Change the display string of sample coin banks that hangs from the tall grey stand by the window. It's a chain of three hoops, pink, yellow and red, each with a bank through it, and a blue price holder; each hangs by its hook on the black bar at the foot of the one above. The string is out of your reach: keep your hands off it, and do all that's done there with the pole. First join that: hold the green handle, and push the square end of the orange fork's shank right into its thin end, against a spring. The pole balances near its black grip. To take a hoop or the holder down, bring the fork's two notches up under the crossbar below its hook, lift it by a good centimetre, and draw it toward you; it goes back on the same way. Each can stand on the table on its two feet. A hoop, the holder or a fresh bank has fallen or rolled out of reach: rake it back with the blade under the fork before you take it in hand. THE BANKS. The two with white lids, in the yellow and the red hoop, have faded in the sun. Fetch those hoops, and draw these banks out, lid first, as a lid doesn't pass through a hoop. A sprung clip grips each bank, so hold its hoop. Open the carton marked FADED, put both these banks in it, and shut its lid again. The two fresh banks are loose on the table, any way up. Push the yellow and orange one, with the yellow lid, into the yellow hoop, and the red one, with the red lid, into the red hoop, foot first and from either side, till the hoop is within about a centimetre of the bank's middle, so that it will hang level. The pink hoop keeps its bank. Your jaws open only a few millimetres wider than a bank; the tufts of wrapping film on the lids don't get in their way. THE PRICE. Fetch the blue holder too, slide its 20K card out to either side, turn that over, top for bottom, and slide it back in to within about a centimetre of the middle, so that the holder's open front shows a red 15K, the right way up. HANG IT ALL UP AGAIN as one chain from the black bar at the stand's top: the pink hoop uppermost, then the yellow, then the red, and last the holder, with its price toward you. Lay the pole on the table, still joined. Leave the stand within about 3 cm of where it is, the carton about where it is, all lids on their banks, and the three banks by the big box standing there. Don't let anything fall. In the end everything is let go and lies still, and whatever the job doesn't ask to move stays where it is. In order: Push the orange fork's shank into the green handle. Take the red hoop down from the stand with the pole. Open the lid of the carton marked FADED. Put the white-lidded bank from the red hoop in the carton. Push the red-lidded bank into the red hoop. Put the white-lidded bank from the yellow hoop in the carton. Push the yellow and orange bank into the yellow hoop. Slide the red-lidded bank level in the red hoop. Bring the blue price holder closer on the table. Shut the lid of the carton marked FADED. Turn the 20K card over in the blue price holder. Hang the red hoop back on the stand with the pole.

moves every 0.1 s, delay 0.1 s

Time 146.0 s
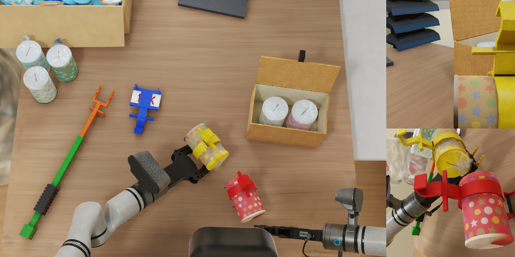C571 R535814299410541517543589514035e617737255 L507823346571538559563501423041e434756258

R499502498 L504506501
R498502498 L503506501
R498501498 L502505501
R498500497 L503504500
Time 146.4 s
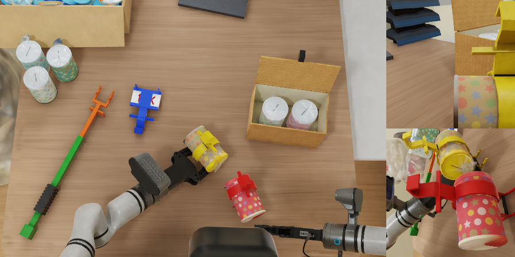C571 R536815300410541517543589514035e616738255 L507825346572538558563500422041e437757260

R498498497 L501505501
R498498496 L501505501
R498498497 L502502501
R499499497
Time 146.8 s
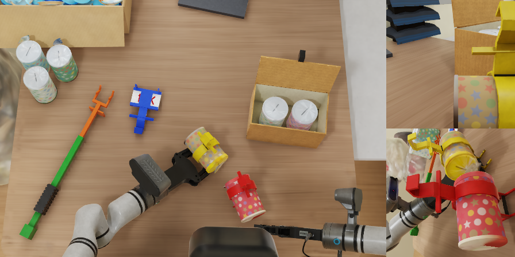C571 R535815300410540516543589515035e616738255 L507827346572538559563500422041e439757261

R499499497
R499500498
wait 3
L500500500500499500514
L500500500500499500512
